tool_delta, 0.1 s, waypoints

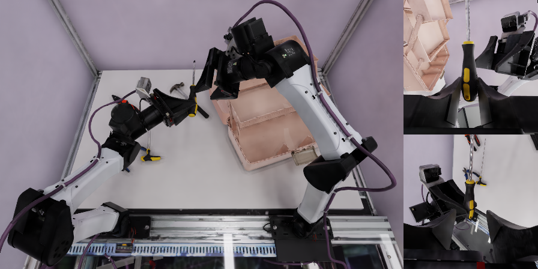R 1 497 437, -65 65 39, 74 66 13, 59. L -46 538 419, 80 -8 60, 5 -98 -19, 29. Camera 858, -2 86 51, 100 2 0

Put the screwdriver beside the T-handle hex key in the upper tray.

R502497530501499499501 L500500500500501501471
